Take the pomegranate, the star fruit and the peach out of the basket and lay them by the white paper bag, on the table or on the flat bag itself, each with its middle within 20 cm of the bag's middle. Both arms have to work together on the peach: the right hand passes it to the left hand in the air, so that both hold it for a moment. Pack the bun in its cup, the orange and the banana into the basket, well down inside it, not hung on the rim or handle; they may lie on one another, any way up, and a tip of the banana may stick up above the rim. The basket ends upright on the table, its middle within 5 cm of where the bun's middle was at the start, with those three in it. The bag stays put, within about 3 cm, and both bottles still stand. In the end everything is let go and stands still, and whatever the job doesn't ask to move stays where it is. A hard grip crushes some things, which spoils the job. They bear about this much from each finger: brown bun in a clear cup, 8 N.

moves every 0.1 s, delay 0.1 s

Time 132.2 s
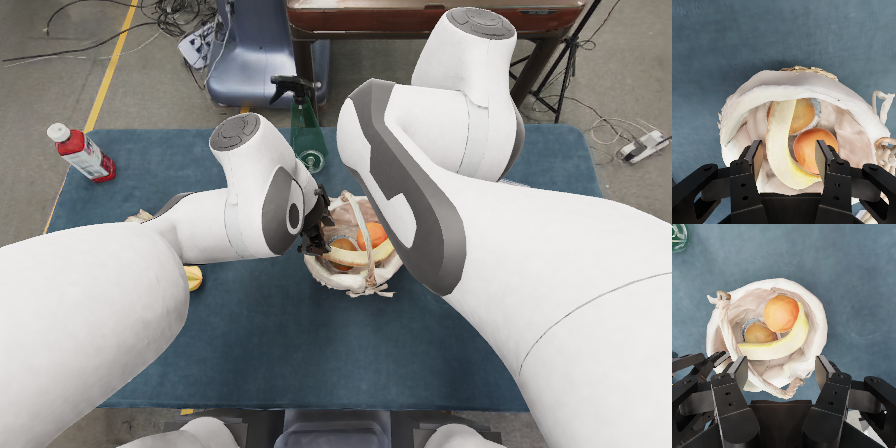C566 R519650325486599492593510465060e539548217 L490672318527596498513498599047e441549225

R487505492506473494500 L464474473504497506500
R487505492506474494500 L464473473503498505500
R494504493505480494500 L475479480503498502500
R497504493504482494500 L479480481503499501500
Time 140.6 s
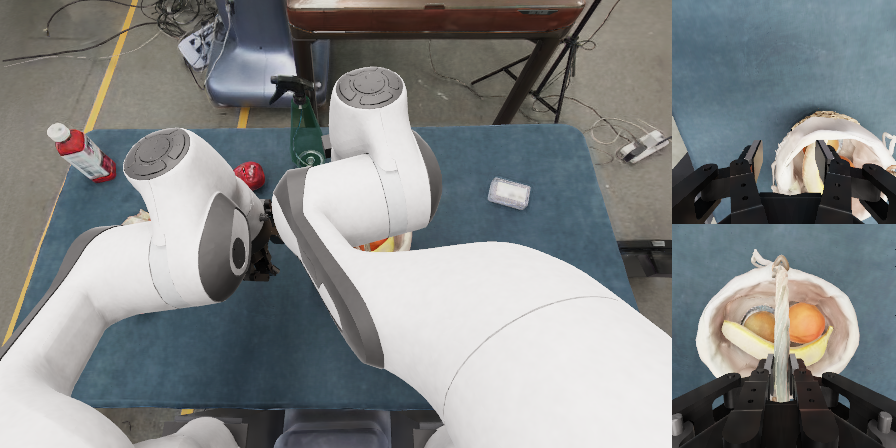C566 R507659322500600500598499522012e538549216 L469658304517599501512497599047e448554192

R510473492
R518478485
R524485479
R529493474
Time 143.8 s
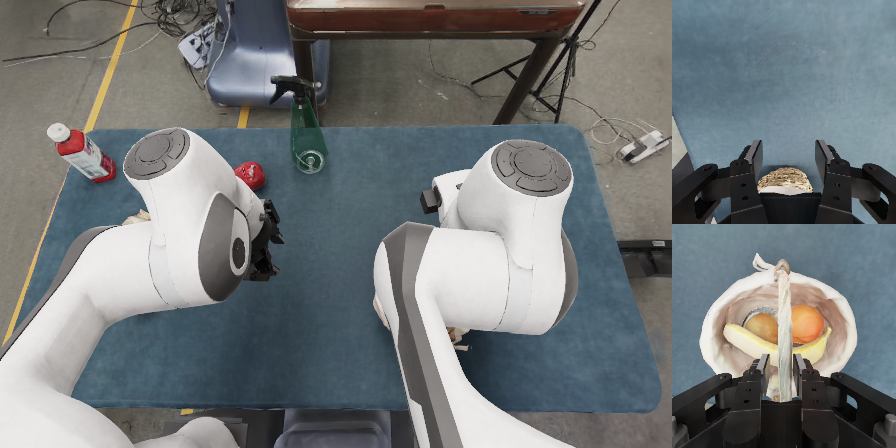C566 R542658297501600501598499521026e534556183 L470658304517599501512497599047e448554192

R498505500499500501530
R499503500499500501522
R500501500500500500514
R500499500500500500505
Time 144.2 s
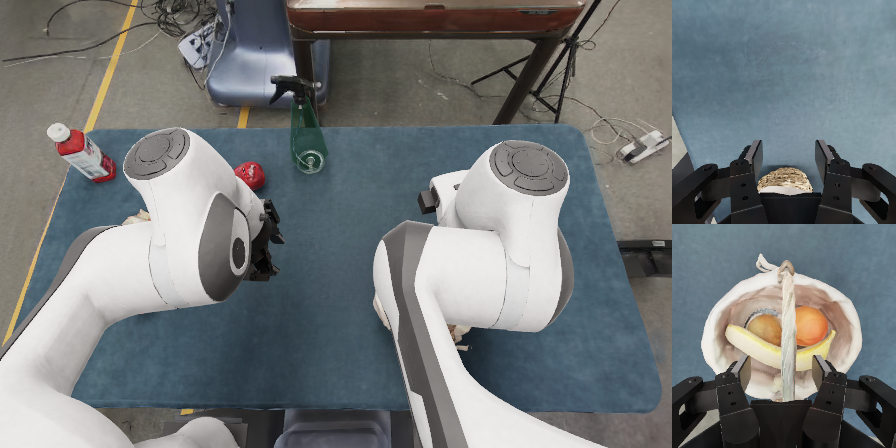C566 R542659297500600500598500522061e535555184 L470658304517599501512497599047e448554192

hold
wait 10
R500490499
R500481499
R501468498
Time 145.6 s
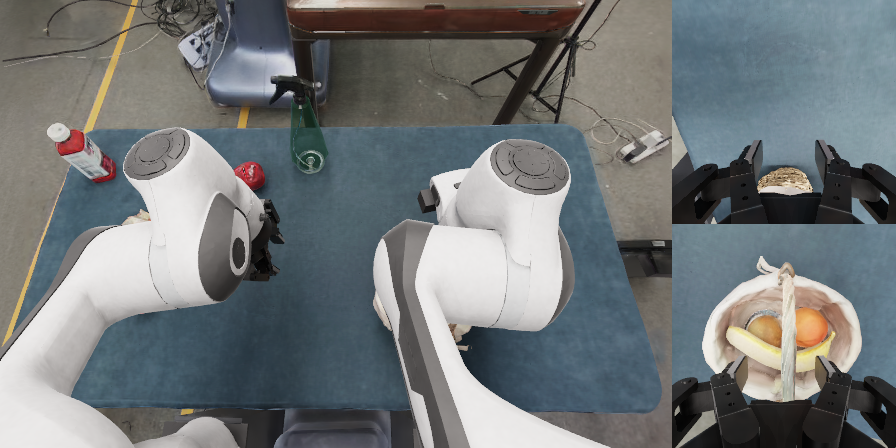C566 R541658298500600501598500522060e535555184 L470658304517599501512497599047e448554192

R501459496
R502460496
R503465495
R505478495498500498500
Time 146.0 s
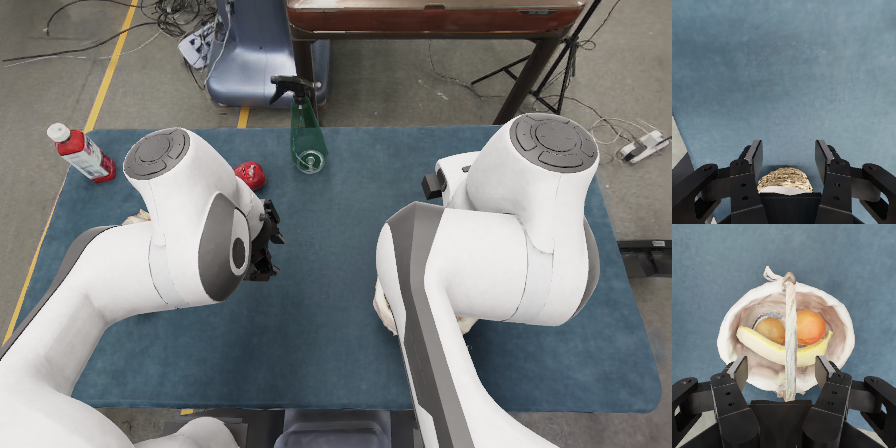C566 R540648298498600502598502522060e535557180 L470658304517599501512497599047e448554192

R506490495498500497500
R507497495497500497500
R507501494497500497500
R507501495497500497500
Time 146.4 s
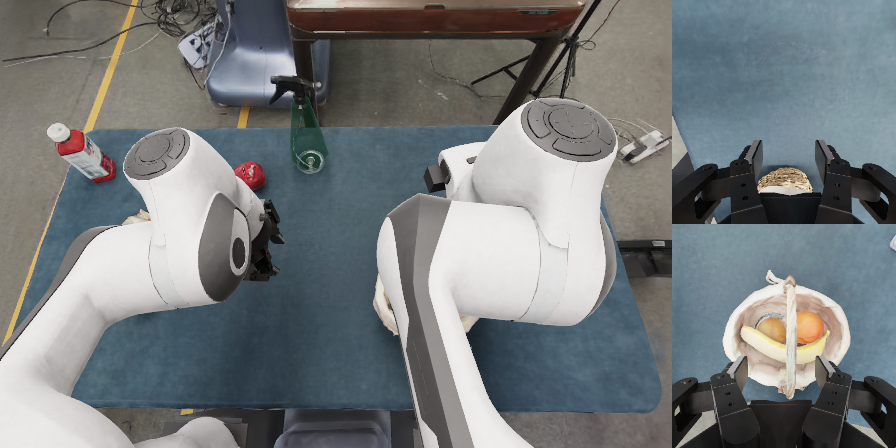C566 R540644298498600503598501522060e534558178 L470658304517599501512497599047e448554192

R507501495497500498500
R505500496498500498500
R504500498
R502499500
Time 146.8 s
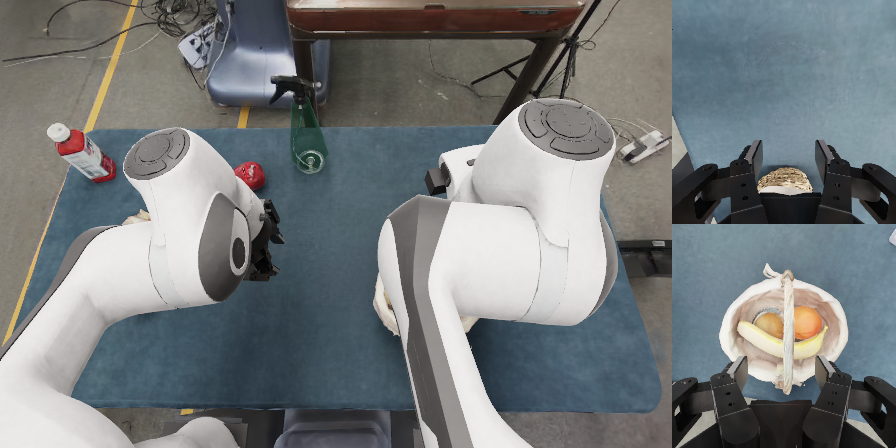C566 R541644297500600501597500522060e534558178 L470658304517599501512497599047e448554192

hold
hold
hold
hold
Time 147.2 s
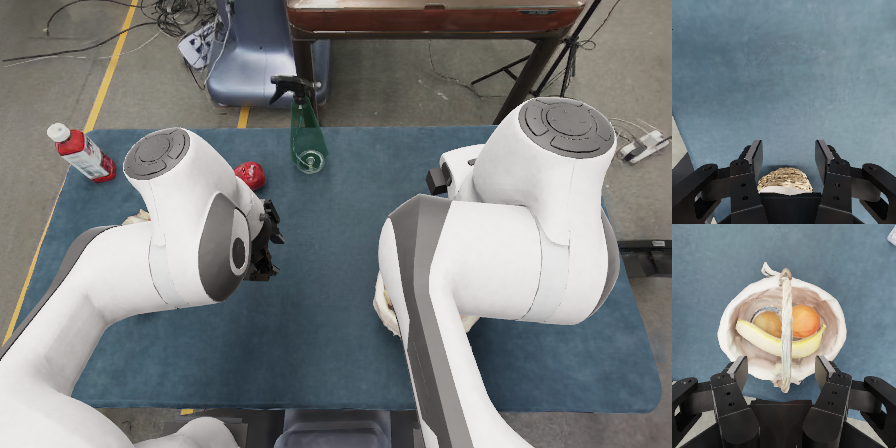C566 R542644297500600500597500522060e534558178 L470658304517599501512497599047e448554192

hold
hold
hold
hold
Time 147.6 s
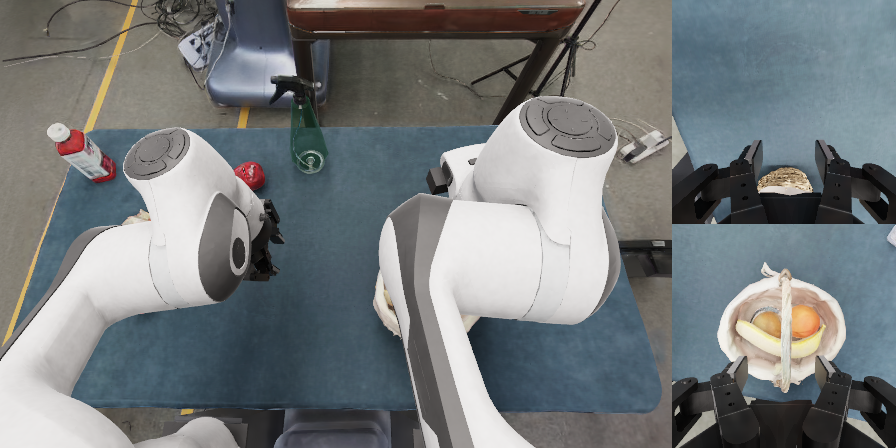C566 R542644297500600501597500522060e534558178 L470658304517599501512497599047e448554192

hold
hold
hold
hold
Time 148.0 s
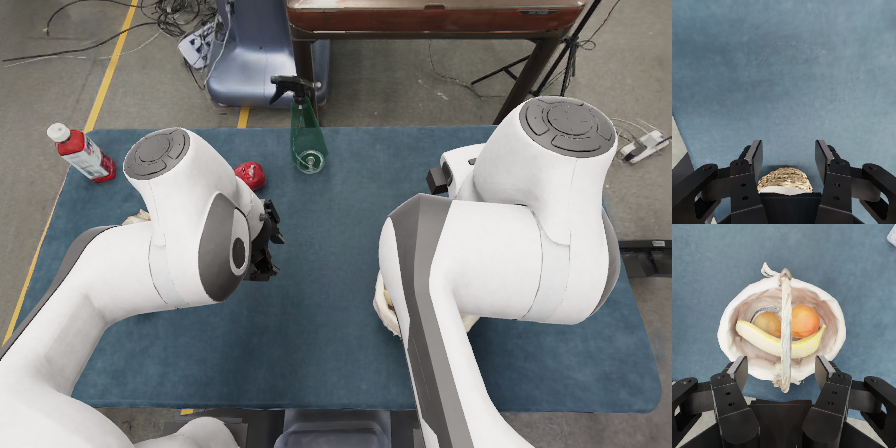C566 R542644297500600501598500522060e534558178 L470658304517599501512497599047e448554192

hold
hold
hold
hold
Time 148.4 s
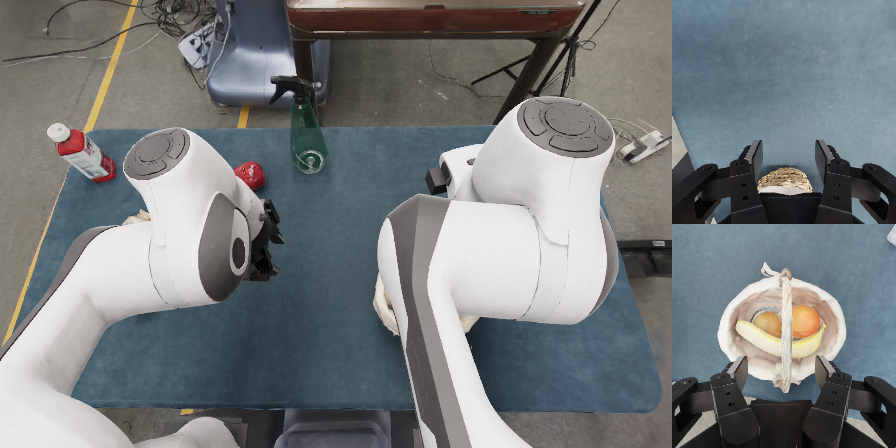C566 R542644297500600500598500522060e534558178 L470658304517599501512497599047e448554192

done
